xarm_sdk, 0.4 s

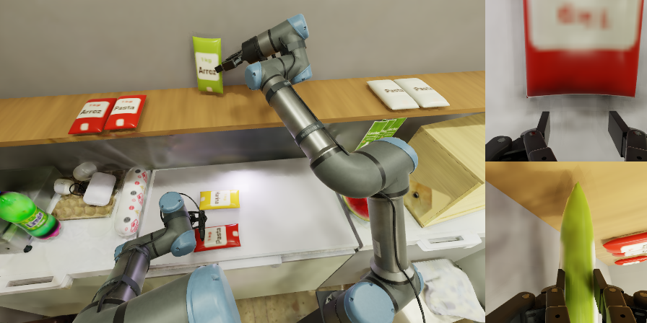R 713 114 589, 17 86 -49, -96 27 13, 27. L 291 279 45, 1 0 -100, -100 -9 -1, 57. Camera -97 59 973, 66 -2 -75, -4 -100 0
right.set_servo_cartesian([713.2, 114.2, 589.1, 165.5, 59.8, -118.1])
right.set_gripper_position(259)
left.set_servo_cartesian([290.8, 278.9, 44.7, -179.6, -0.2, -84.6])
left.set_gripper_position(552)

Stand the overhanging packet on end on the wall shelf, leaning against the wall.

right.set_servo_cartesian([725.4, 115.1, 574.3, 164.3, 59.4, -119.2])
right.set_gripper_position(429)
left.set_servo_cartesian([290.4, 266.2, 26.1, -179.8, -0.3, -84.4])
left.set_gripper_position(555)
